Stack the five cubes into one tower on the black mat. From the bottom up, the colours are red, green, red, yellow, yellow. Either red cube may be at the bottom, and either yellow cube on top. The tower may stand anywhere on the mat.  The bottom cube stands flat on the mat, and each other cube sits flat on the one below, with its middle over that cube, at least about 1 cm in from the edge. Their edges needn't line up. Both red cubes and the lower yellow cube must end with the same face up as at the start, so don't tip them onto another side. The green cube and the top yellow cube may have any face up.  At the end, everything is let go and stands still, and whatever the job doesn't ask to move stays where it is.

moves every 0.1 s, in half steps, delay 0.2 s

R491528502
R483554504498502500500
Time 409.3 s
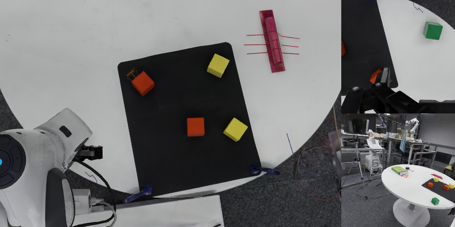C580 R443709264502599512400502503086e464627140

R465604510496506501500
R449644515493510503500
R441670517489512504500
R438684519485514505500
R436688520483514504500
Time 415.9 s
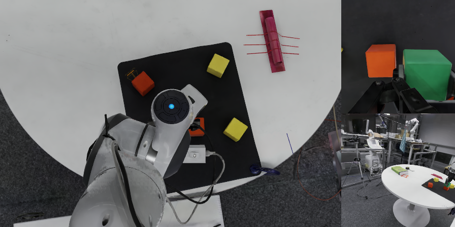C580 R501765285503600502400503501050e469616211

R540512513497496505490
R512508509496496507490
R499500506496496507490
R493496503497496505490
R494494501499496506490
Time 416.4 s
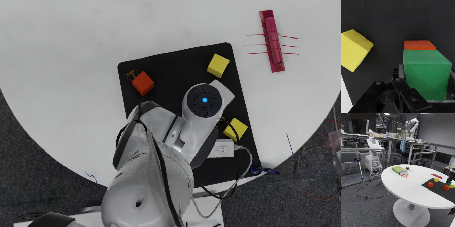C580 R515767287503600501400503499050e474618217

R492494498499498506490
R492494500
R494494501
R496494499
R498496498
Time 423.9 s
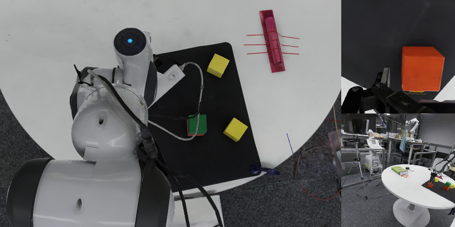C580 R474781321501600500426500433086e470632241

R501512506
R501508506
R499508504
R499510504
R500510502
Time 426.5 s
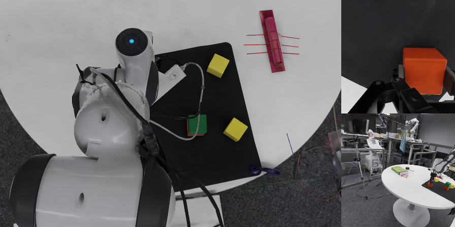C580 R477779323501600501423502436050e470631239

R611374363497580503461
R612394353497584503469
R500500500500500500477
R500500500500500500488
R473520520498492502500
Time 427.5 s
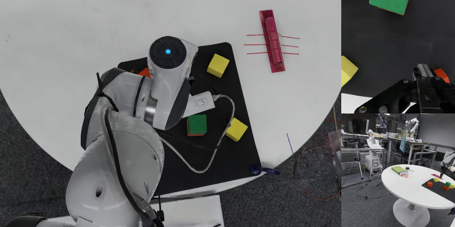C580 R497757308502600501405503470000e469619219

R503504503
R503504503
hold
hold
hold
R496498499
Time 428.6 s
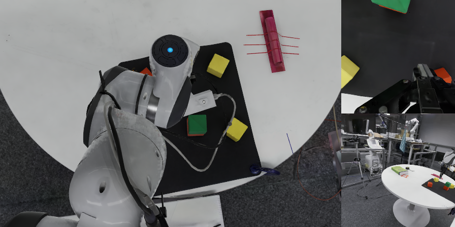C580 R498758309502600501405502470000e470619221

R471522520500486500540
R443546542498464502540
R422568564497446503540
R414580579497440503540
R415588585497440503540
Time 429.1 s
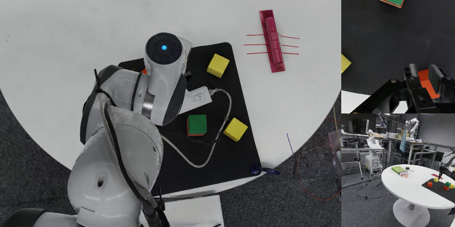C580 R491761312501600500409501458032e470621225

R436576574500458500540
R456560560500474500535
R479538540502486498525
R494520527502492498516
R502508517503494497507
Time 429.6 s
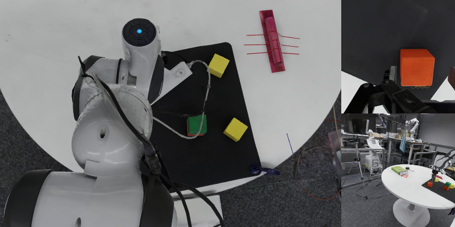C580 R477773323498600498422497437080e471628236

R504502511503496497500
R503502507
R503502505
R501504504
R501504504
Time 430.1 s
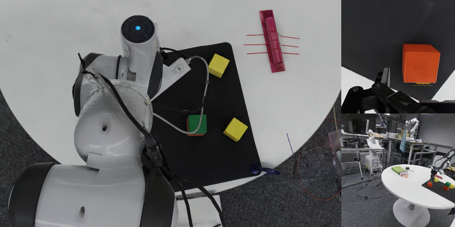C580 R477773324499600498423498436086e471630238

R502504502
hold
hold
hold
hold
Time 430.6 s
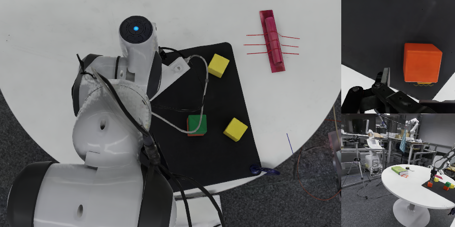C580 R477774325500600499424499435086e470631239

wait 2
R498516500500504500500
R496534499500506500500
R496552499500508500500
R494562499500508500500
R496556499500506500500
R498544502
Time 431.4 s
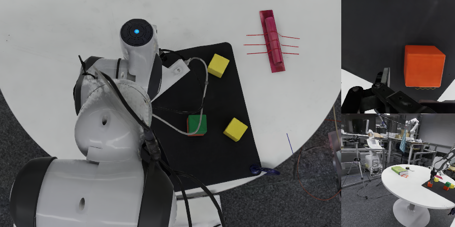C580 R477779324500600499423499437086e471633241

R499526504
R499510506
R499502504
hold
hold
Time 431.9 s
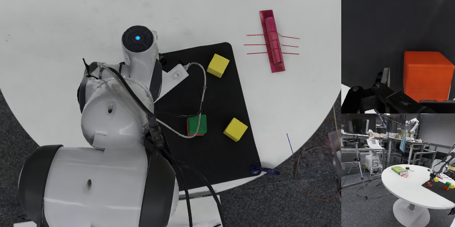C580 R477785324499600499422499437086e471636245

hold
hold
hold
hold
hold
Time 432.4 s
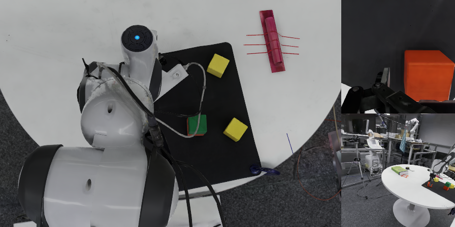C580 R477785325500600499422499438086e471636245

hold
R500498500500500500460
R500498500500500500460
R500498500500500500460
R500500500500500500460
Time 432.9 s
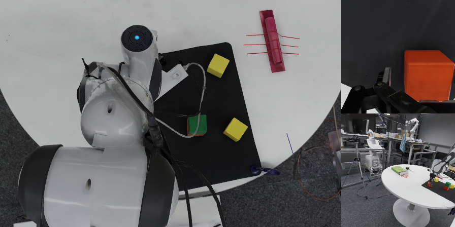C580 R477785325500600499421499438072e471636245

R500500500500500500460
R500500500500502500460
R500500498500502500460
R500500500500502500460
R503472495
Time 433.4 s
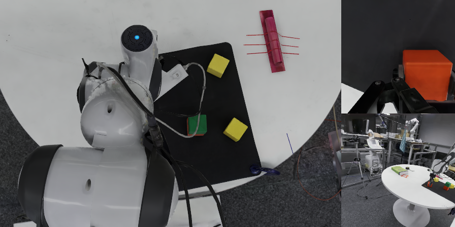C580 R477785325500600499421499439051e471636245

R509444490
R533400464500512500490
R555364437498524502490
R582350400498546502490
R594350374497562503490
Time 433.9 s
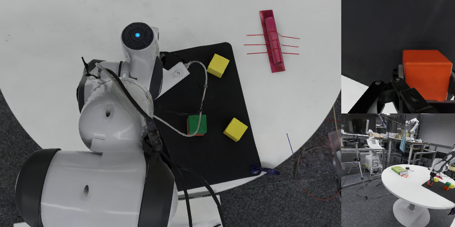C580 R481777325501600501419501442051e471632239

R601370353497574503490
R602392343497578503490
R600426342499572506490
R595454345499562506490
R570484372499540506490
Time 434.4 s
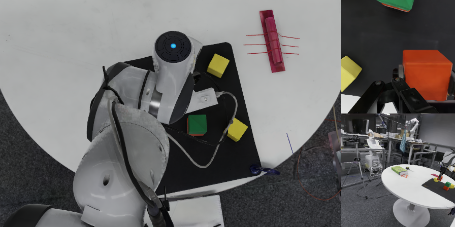C580 R504756306502600500402502481051e471619220

R547502400499522506490
R514506440501510506490
R497502469503504505490
R489498485
R488494491
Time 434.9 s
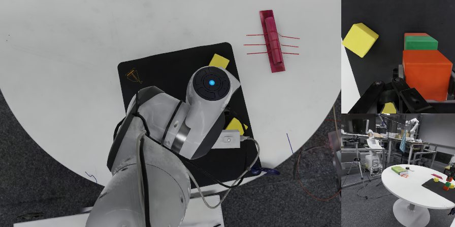C580 R516755289501600498400501499051e471616211

R490492491
R489492493
R490492491
R493492494
R497496495
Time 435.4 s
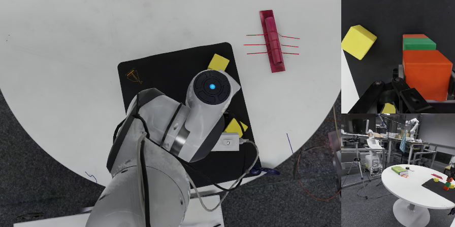C580 R515755289500600499400500499051e471615210

hold
hold
hold
hold
hold
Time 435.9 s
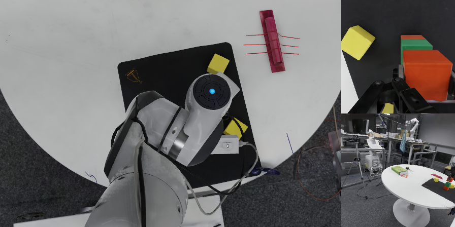C580 R514754288500600500400500499051e470615208

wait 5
R503512503
R505520503
R505528503
R503530503
R503528503
R503524503
R503516503
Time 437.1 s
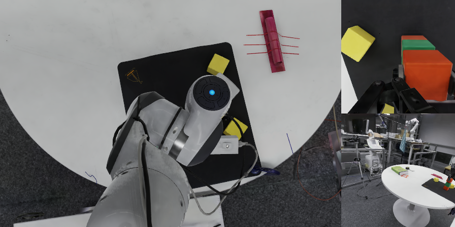C580 R515758288500600500400500499051e471616210

R502510502
R502506502
R501502504
R501502504
R501502504
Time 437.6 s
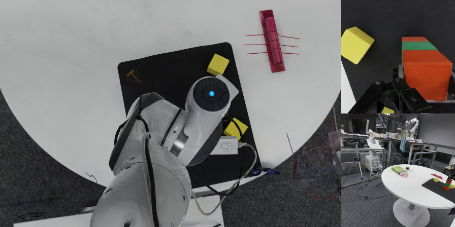C580 R515760288500600500400500499051e472616212

R501502504
R502502502
R502502502
R502502502
R502502502
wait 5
R500502500498500500535
R500502500498500500535
R500502500498500500535
R500502500498500500527
R502472500500500500518
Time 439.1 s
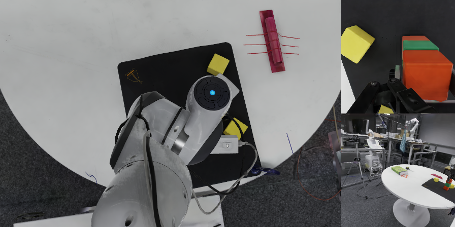C580 R515760288500600500400500499064e472616213

R502442498500500500508
R524396495500486500500
R540356487498472500500
R575362478498452500500
R602386468498438500500
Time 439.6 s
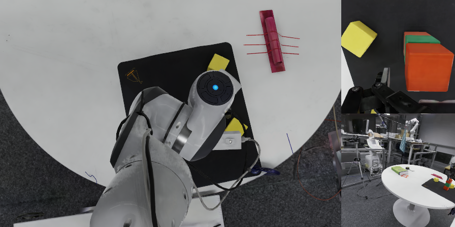C580 R517755291499600500400499496086e472616211

R613458464498426500500
R613522464496418499500
R592586474494412499500
R575626486494410501500
R553652500498420502500
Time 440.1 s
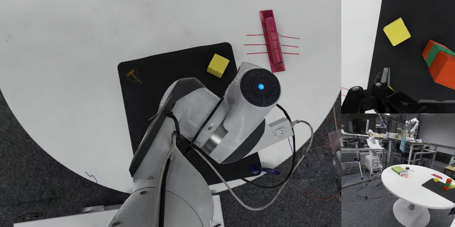C580 R537743286500600501413500450086e474616208

R540660505498430500500
R525634508500454500500
R516602510500476500500
R510554510502490500500
R510518510
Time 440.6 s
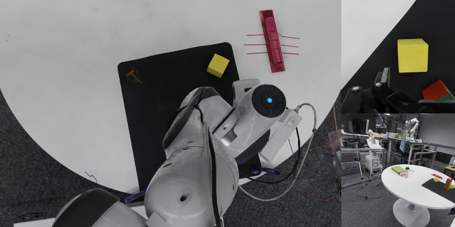C580 R543768284500600498439498421086e484623222

R508496510
R505486507
R503486505
R500488502
R500490500
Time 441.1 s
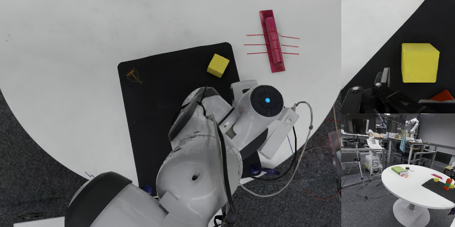C580 R544774286500600498441498419086e487627227

R498490498
R498490498
R497492497
R495494497
R493498494
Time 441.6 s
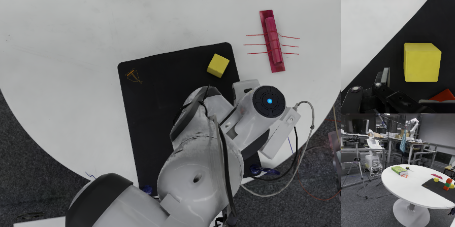C580 R545773286500600499441499419086e487627226

R494500492
R495502493
R497502495
hold
hold
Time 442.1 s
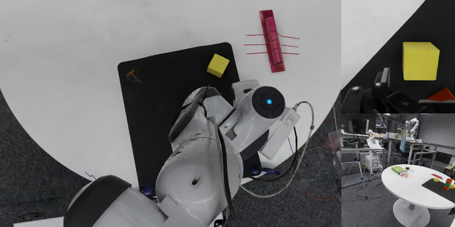C580 R544773286500600499441499419086e487626226

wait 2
R502518500
R502538500
R502554500
R503570503
R505570503
R507564506
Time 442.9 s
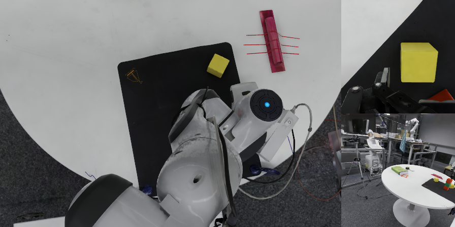C580 R543776285500600500441500419086e488627227

R508546508
R510530510
R511518513
R513514515
R511514513
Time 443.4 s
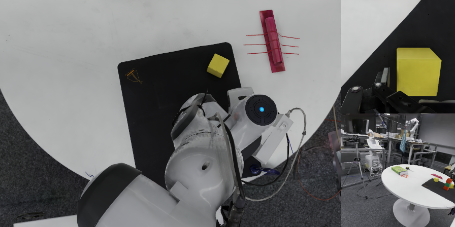C580 R543783284500600499441499419086e490631230

R508512508
R503510505
R502506502
R500500500
hold
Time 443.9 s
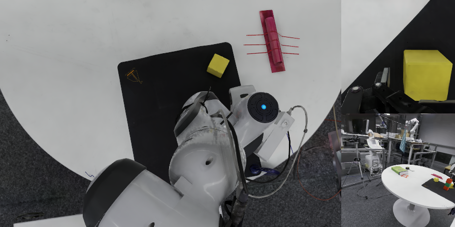C580 R544785286500600499441499419086e492632232

R498496498
R498496498
R497496497
R497496497
R497496497
R497496497
R497496497
R497496497500500500460
R497496497500500500460
R497496497500500500460
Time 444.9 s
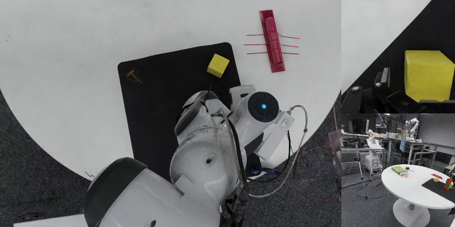C580 R544785286500600499441499419083e492633232

R497496497500500500460
R497496497500500500460
R497496497500500500460
R498496498500500500460
R498498500500500500460
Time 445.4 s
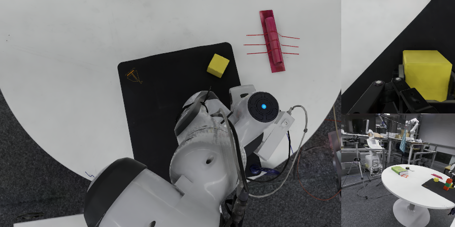C580 R544785286500600499441499419050e492632232

R500472500500500500460
R500448500
R496400499500514500490
R491358496500528502490
R481334492498552502490
